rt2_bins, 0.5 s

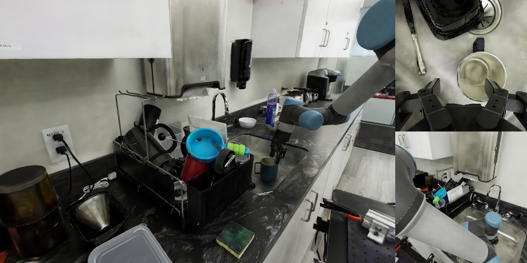R 605 -210 -16, 13 12 -98, 65 -76 0, 68. Camera 279 684 453, 65 -68 -35, -73 -69 -1

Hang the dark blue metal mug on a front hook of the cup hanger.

0 128 131 115 127 128 126 116
